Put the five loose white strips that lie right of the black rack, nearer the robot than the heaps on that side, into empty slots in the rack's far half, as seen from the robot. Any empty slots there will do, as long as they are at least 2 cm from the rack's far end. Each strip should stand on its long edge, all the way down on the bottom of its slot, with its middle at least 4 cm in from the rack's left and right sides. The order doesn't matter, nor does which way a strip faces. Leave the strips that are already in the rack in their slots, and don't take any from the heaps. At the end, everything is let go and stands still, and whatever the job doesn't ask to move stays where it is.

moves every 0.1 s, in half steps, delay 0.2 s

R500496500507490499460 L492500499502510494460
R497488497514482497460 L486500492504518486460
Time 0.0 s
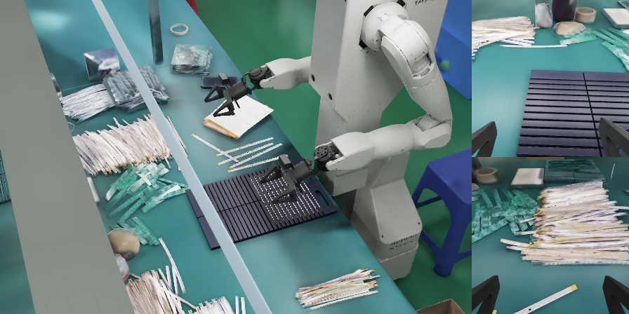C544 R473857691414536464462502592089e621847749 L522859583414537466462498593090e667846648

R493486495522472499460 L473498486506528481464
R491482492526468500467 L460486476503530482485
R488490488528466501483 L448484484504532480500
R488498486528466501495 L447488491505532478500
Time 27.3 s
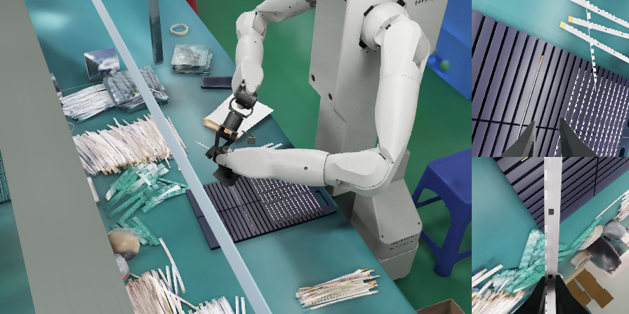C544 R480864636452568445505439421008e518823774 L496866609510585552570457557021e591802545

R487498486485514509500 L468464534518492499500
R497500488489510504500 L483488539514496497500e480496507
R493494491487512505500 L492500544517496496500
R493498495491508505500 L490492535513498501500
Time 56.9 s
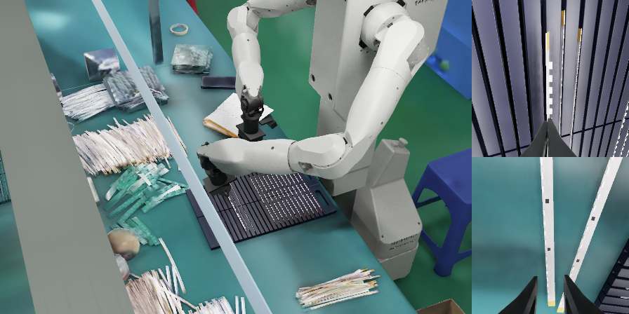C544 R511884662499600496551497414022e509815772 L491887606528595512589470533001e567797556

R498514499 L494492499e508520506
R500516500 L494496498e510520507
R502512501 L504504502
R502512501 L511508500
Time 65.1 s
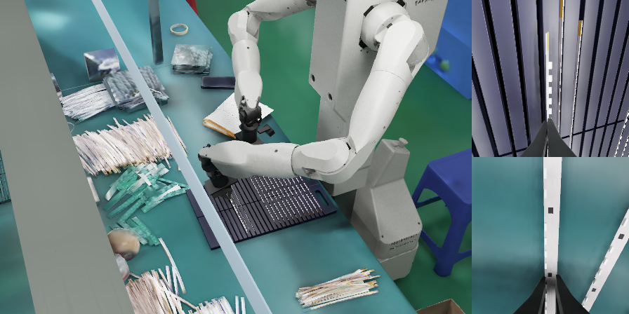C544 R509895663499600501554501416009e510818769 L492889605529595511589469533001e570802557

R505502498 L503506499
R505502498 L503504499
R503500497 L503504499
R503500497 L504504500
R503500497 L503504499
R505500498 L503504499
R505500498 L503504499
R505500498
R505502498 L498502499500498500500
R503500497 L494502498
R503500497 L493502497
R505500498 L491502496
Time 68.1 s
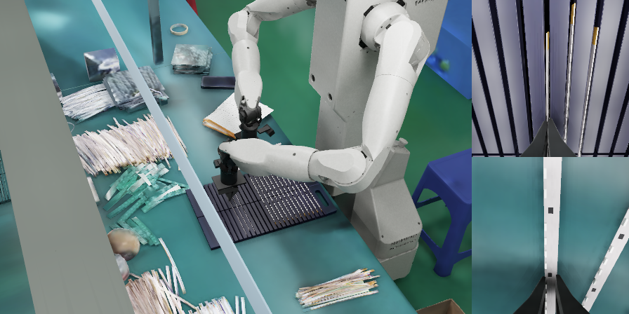C544 R509895663499600501554501416009e510818769 L492891606499600501594500535001e582807553

R505494498 L497500497500500500514
R503486497 L493500495500500500514
R503474497 L493498497500500500511
R498464499 L489496500
R490450493492506503500 L490488502
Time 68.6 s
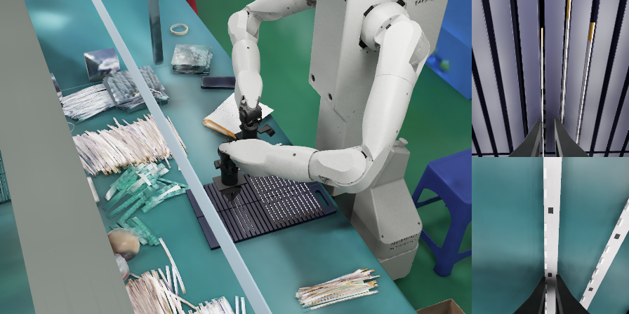C544 R510894662500600500554500416008e510818769 L493892605502600502593498536013e582807553

R475436487483514508500 L490478502
R466434479477520512500 L488472502506498502509
R458440476475524513500 L486470503513494501509
R474462485483516508500 L488482502510496502505
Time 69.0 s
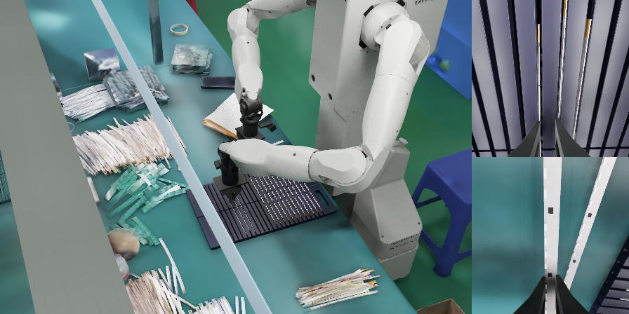C544 R509885659498600492549494413008e509816771 L494890605503600502593496537015e582806552

R472466484483516508500 L492480503513494501500e513510501
R466466472478520510500 L494472508519488497500
R457462464471524512500 L493462510524484495500
R452464464471524512500 L492458508522486494500
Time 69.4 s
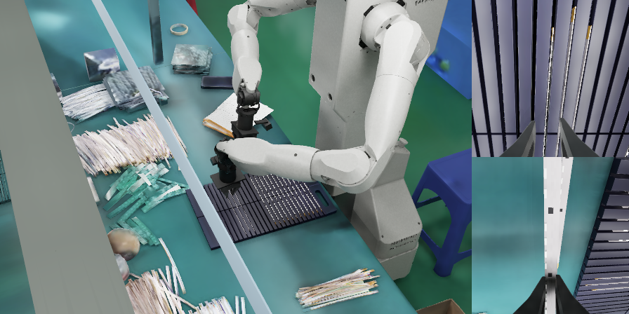C544 R503878655490598480540486409008e509815774 L492885605504600509591493542022e583806551

R455472468473524512500 L488454508521486496500
R459476469474524511500e521520502 L487454510521484496500
R463480469474524511500e524524499 L489456515521484496500
R468486469472524510500 L489458515522486494500
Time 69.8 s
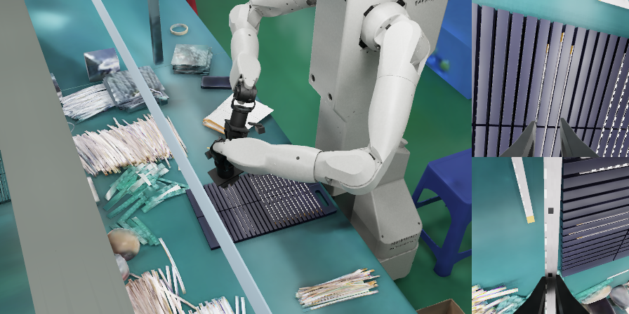C544 R492869645475589461525467409008e511816775 L491874607507596528584479551022e585806550

R470488468472524510500 L488460517524486495500
R470488470472524510500 L486460518523484497500
R467486471474524511500 L486462522521484496500
R471486470472524510500 L486458518519484495500e478424465
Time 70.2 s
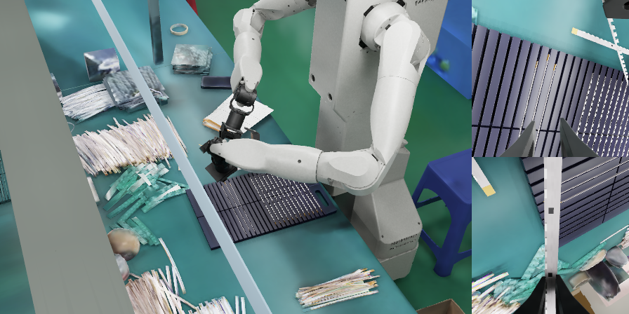C544 R484866639461577449513450415008e515820774 L490865611508589545576465555022e586805550

R476488475472526510500 L465442516520480500500e478440475
R483492480472524510500 L460444518522480501500
R494498489485514504500 L476474511510490502500
R499500493490510502500 L492504514506494501500
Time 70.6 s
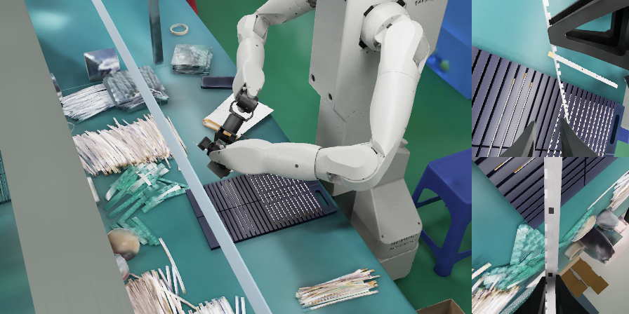C544 R478863633446561442505434425008e520825772 L489859616508579560566451557022e585797545

R494492493488512503500 L498520519507494499500
R491484490488512502500 L495516522506496501500e491492501
R498486488493506497500 L493520517e484480497
R502486490496504494500 L492512514
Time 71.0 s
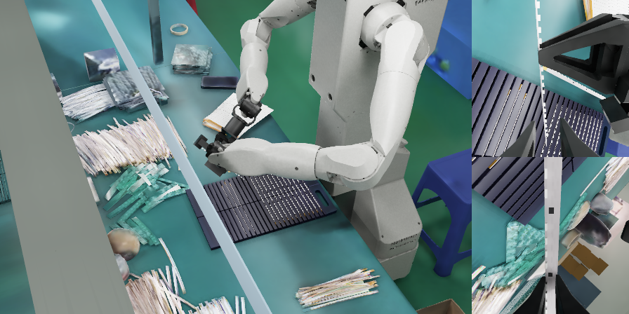C544 R477862631439554442501427432008e523829770 L488858618506575566561445557022e584796545

R499486493496506494500 L475490513501500509500
R498488495 L479492513501500509500
R501488492 L487506514499502506500e479476498
R501486494497504497500 L491510516e477470497
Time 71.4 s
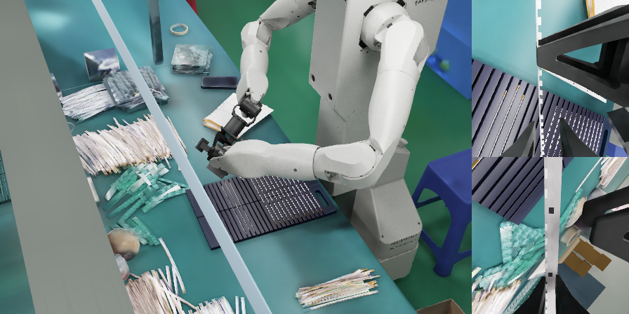C544 R476860629438553442498425433008e523830768 L489861620506575566560444557022e583795545

R500488496 L487500510
R499490497 L473484506499500508500
R500494500 L478486506499500506500
R500496500 L486496507
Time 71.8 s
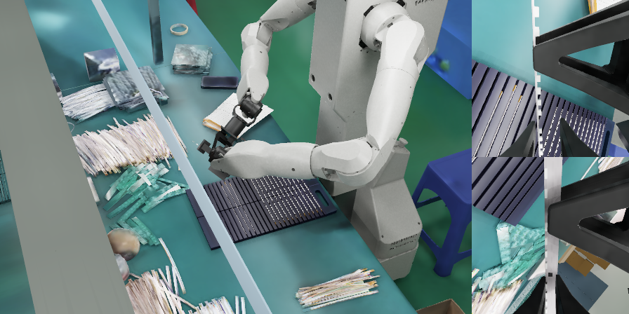C544 R476859628438553442496424435008e523831767 L490864621507575566560444557022e581792544

L490500509
L490500509
L493498506
L495498502
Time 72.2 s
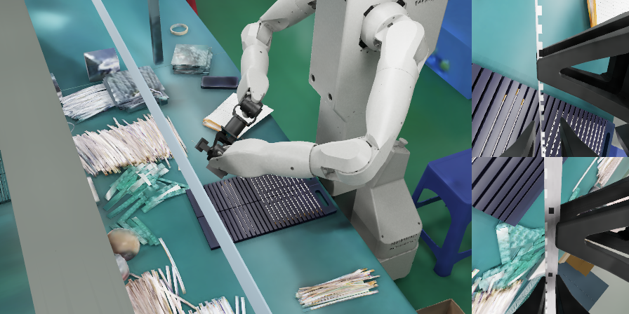C544 R477859628438553442496424435008e523831767 L489863621506575566560445557022e581791544

hold
hold
L493490486499500502511
L488480471499500502511
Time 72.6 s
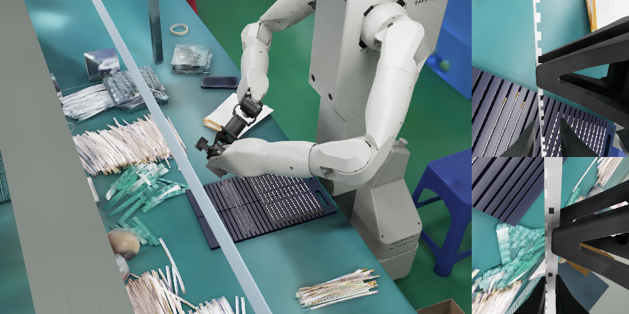C544 R477859628438553442495424435008e523831767 L488862622506575566561445557022e580791544

L490488478499500502496
L495500491500498500493
L503512503e494490498
L505512504e494488499
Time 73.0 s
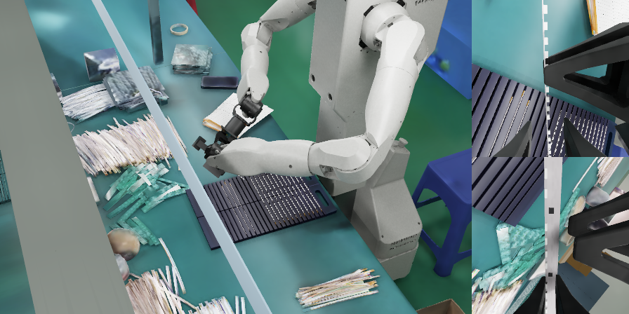C544 R477859628438553442495424435008e523831767 L486860620505575566562446557028e579790544

L506512502
L493496501
L495496502
hold
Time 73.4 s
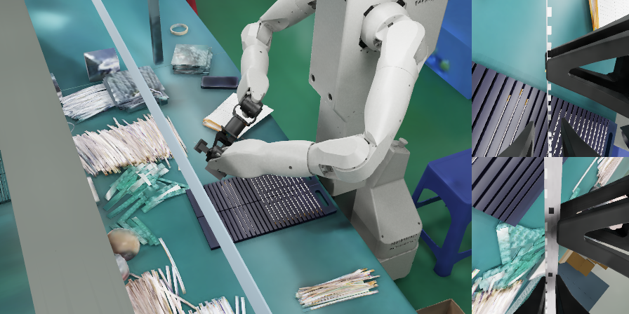C544 R477859628438553442495424435008e523831767 L488863620506575566561445557024e579789544

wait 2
L501504503
L501508507
L501506507
L500502504
hold
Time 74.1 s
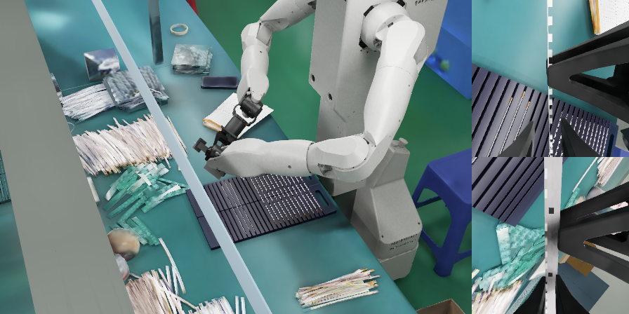C544 R477859628438553442495424435008e523831767 L487863621505575566561446557024e579789544

hold
hold
L500502500500500500477
L500502500500500500477
L501502498500500500490
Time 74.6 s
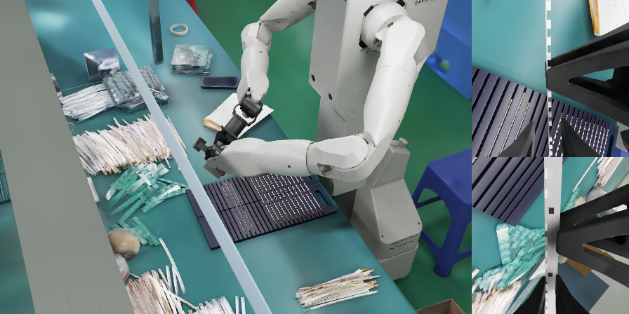C544 R477859628438553442495424435008e523831767 L486862621505575566562446557024e578789544

hold
hold
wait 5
R499500502500500500515
R499500502500500500515
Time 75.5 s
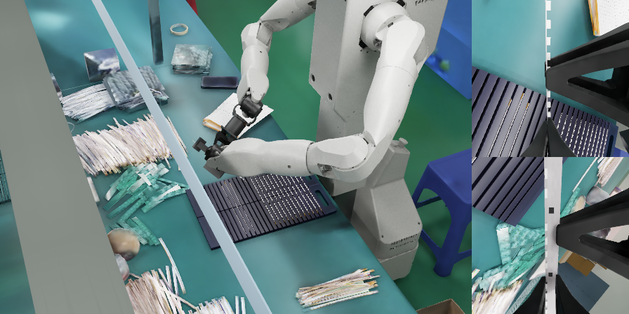C544 R477859628438554442495424435008e523831767 L486862621505575566562446557001e578789544

R501498503500500500511
R503496503
R509492508509494495500 L505504489494510499500
R515492515517488492500 L509510478485518500500
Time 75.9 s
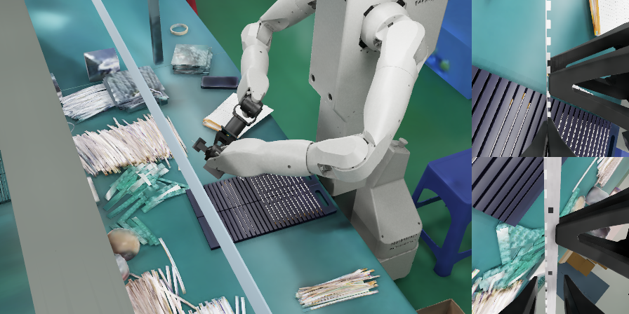C544 R477859628438553442495424435022e523831767 L486863621504575566562446557001e578788544

R522490525524482491500 L508520460477526499500
R526490531525480491500 L497508451475530502500
R533502534526480489500 L491510440474528504500
R540512534526482489500 L498516438477528503500e489496506
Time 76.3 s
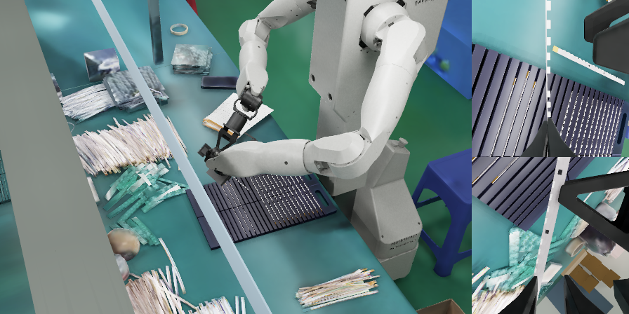C544 R482858631448564444496433426022e520828769 L491869615515582555568451554001e576786544

R528510527518488493500 L502514455485518500500e502520505
R528512525517486492500 L508528462487516501500
R534520528522484490500 L527550453482524497500
R527518524518488493500 L519536460484520497500
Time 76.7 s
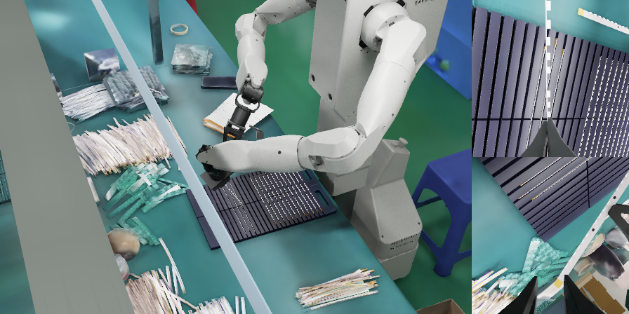C544 R489860636459576450501445416022e517823772 L489870603520590539579461548001e572783545

R525518522518486494500 L500522465483520499500e495524511
R536528528524482491500 L490518463480526502500e493528517
R542538533530480487500 L497538472480524502500
R539538530527480488500 L519552491485518494500
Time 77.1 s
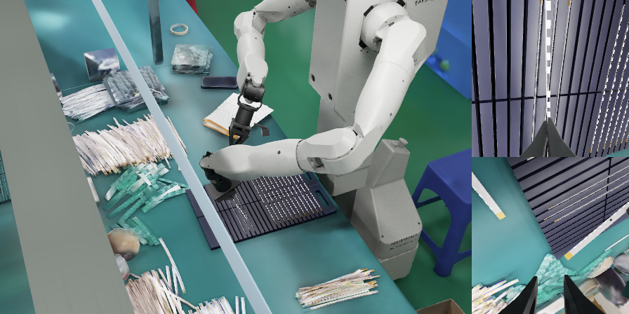C544 R494863640467583456506455411022e516822773 L495879596528592526583463541001e571784546

R534540528527480488500 L515540504493510495500e501540518
R534544528527480488500 L497524507e510548517
R532546522527480488500e501512478 L497518507
R529546519527480488500e500514474 L513526501
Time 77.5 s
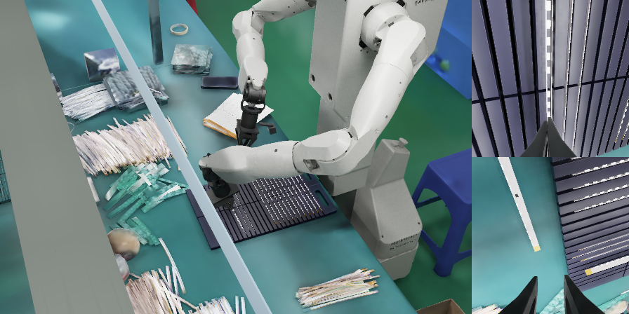C544 R504873648483595473517475405022e514821772 L493885591529595511589469534001e570789549

R520532509517488492500 L510516502
R515528504515488491500 L500502504e512530507
R512530507519486491500 L496496505e514532508
R505530509518488493500 L502504505
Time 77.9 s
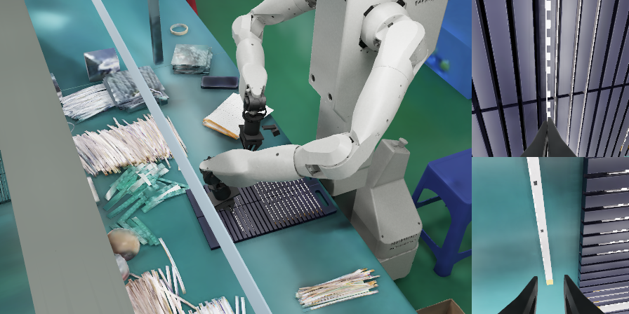C544 R510880652493599486527489404022e514823767 L494888591529595511589469534001e571793551

R503522499513490495500 L515512504
R502520501511492496500 L508506501
R500518500508494497500e480488481 L496494500
R500516500505496498500e479486489 L494494499e507514503
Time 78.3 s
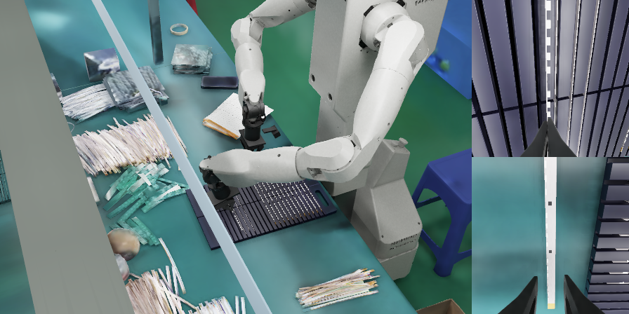C544 R512885653499600497534498406022e512824763 L495889592530595511589468533001e572797552

R490510498 Le509516504
R486508496 L502504501
R496510498 L513510501
R498510499 L504502502
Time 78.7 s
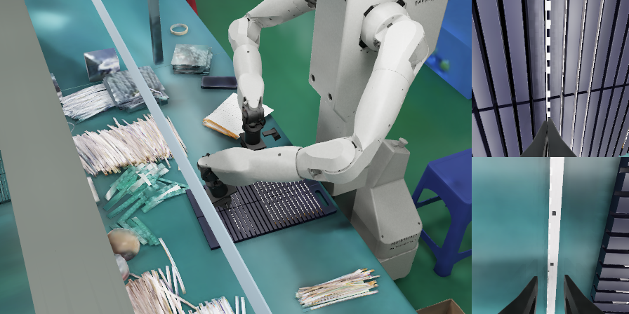C544 R513889654501600501537500407022e510822761 L492887592528595512589470534001e573798552

R498510499e490492498 L496494498
R496506498e490490498 L494494498
R493502501 L497498497
R490496498
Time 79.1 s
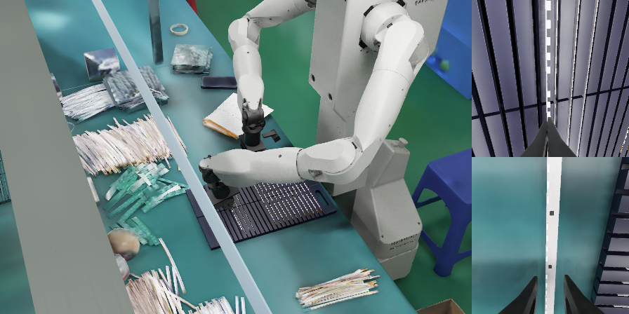C544 R513891654501600501537500407022e510822761 L494888592529595512589468533001e573799552

R494500499
hold
R497502503
hold
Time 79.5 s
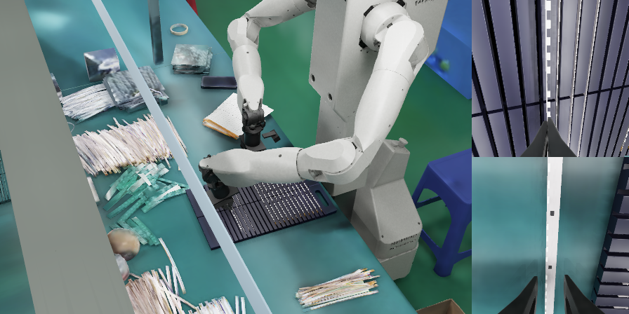C544 R512891653501600501537500407022e509822760 L493888592529595512589469533001e573799552

hold
R497508501500502500500 L500502500
R497514501500504500500 L502504501
R498516504500506500500 L504504502
R499512502 L502504501
R502512501 L500506500
R500514500 L498508499
R500512500 L499510502
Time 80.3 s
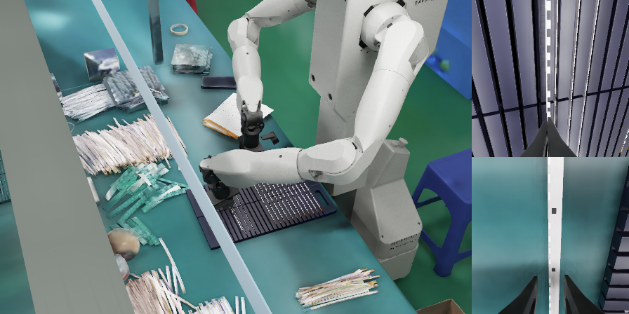C544 R511893654500600501534500406022e510822761 L494889592529595512589468533001e574799552

R503510499e494496498 L499510502
R503506499e493494497 L499506502
L498506504
L497506503
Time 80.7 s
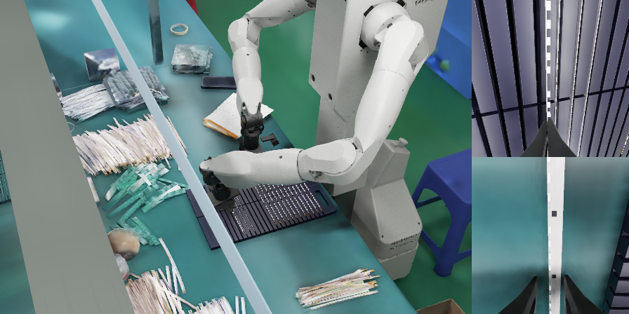C544 R511895654500600500534500406022e510822760 L494890591530595512588468534001e574799552

L497506503
L498506504
L498506504
L498506504
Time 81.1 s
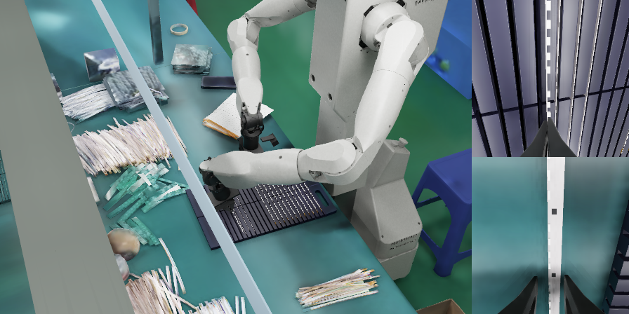C544 R511895654500600500534500406023e509822760 L494890591530595512588467534001e574799552

L498504504
R500502500 L493504501
L491502501
R500502500500500500484 L487502499
R500502500500500500484 L484502497
R502502496498500499492 L480502496
R502502496 L476502494
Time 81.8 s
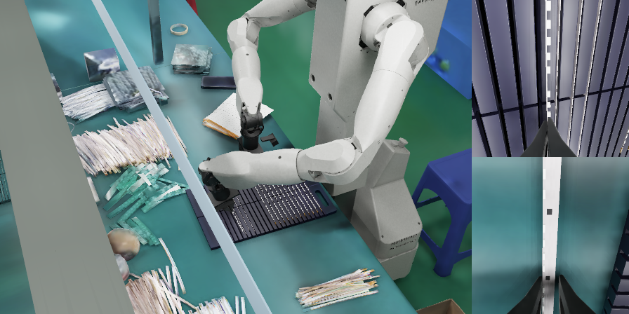C544 R511895654500600501534501406011e509821760 L494890591531594513588466534001e573800553

R502502496 L478504495495502511500
R503502497 L480504496493502517500
R502502496 L485506496490502524500
R502502496 L494508498488502528500
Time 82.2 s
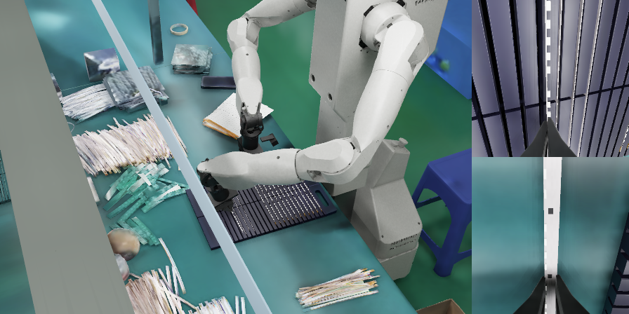C544 R510895654500600501533501406008e509821760 L494890591531594513588466534001e573800553

R502502496 L503508499489500530500
R503502497 L505508498488500532500
R503502497 L507508499489500526500
R503502497e492494499 L508506497491500522500e545520491
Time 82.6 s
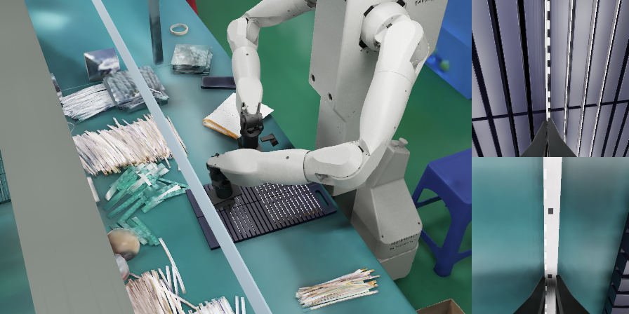C544 R510895654500600501533501406008e509821760 L492891592516598507592482534001e578801550

R502502496e494494499 L506502496495498511500e530516496
R502502496 L507504499
L508506497
L503500497
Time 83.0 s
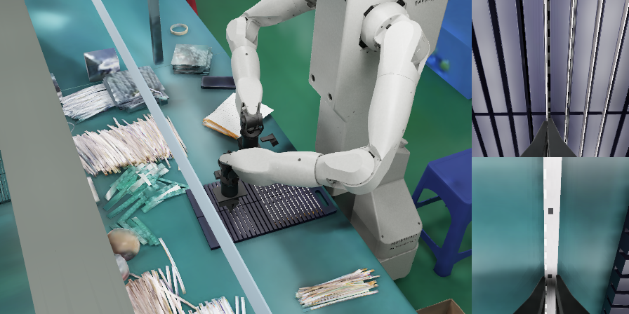C544 R511895654500600501534501406008e508821760 L493892592500600502594500535001e586804548

L503500497
L503502497
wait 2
R503496499 L501500498498500499514
R503488499 L499500497500500500514
R501476498 L497500497499500502511
R500466500 L492498494
